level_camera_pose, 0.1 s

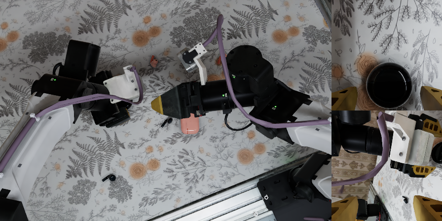R -3 602 137, -95 31 -6, 27 91 32, 56. L -107 733 174, 35 92 16, 39 1 -92, 64. Camera 762, 1 98 20, 100 -1 0
R499650284405531494527591532056 L473683293535592516539501408064

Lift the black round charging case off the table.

R499650284405530494527591532056 L474687293535592517541501409063
